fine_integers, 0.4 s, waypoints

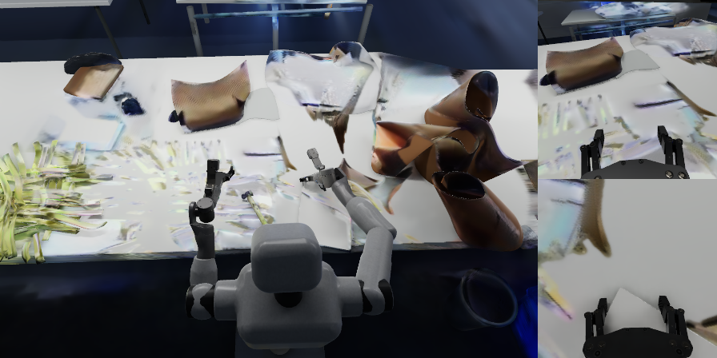R 664 -167 19, 56 20 -80, 33 -94 0, 70. L 572 231 245, 95 -14 -29, -15 -99 0, 72. Camera -177 43 1282, 55 -1 -83, -2 -100 -1
66423,-16705,1921,-28480,-4798,-9366,6997,57227,23139,24540,24451,-1858,18237,7240

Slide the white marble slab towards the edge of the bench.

64966,-20679,1189,-29212,-3720,-8696,6870,57227,23139,24540,24451,-1858,18237,7240
